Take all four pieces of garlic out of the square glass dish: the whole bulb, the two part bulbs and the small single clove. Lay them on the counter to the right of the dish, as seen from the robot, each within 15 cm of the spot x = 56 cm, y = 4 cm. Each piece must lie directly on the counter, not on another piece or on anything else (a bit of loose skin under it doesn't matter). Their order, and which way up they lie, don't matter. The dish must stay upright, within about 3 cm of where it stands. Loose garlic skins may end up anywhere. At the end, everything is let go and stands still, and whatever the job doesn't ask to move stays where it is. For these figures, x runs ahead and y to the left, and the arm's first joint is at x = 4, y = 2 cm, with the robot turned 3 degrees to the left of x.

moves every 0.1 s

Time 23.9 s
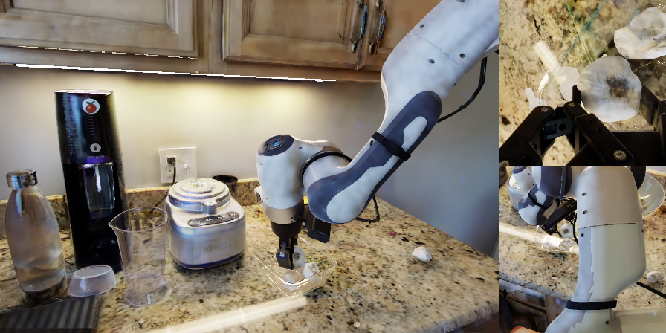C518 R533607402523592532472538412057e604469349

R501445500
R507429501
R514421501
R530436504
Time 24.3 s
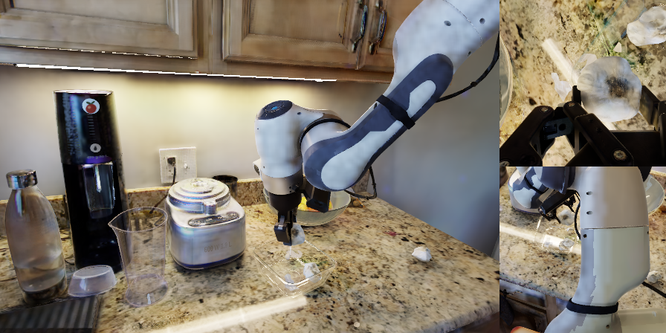C518 R532589405522592532472538412057e609461347

R544453507
R552470508
R555485509
R554494510
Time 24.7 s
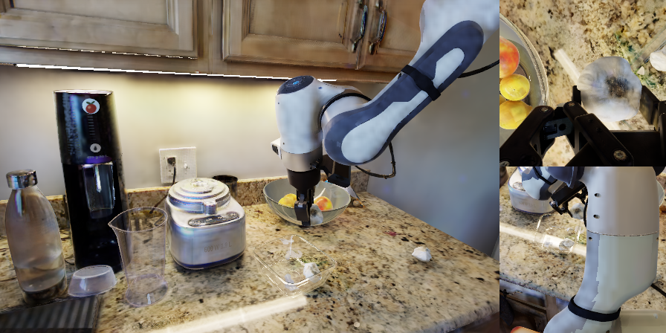C518 R544580409525592532472538412057e616451346

R552498511
R538498507
R538497508502499502490
R539497509502498502490
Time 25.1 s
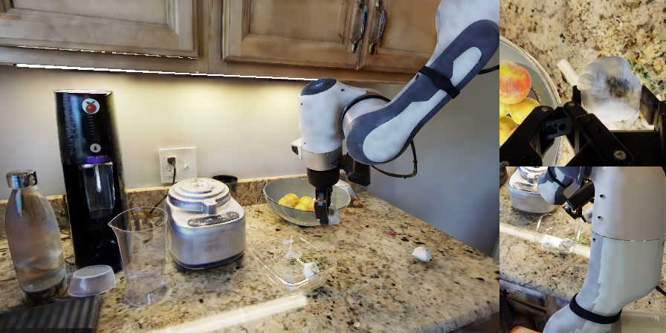C518 R556581413525592530471537412057e621448346

R545497513502498502490
R536496510503498502490
R538496512503498502490
R539496512503498502490
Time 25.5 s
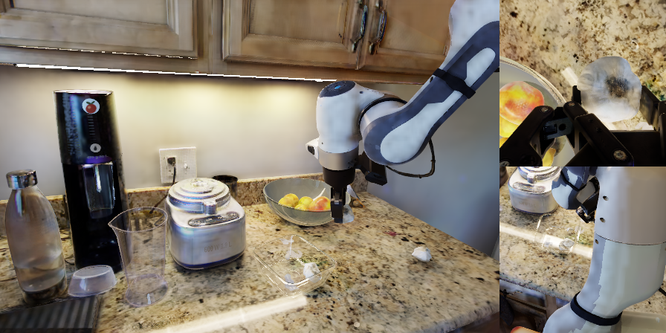C518 R566582417525592530471536412057e625445347

R544496514503497502490
R535496510503497502490
R537496511503498502490
R538496511503498502490
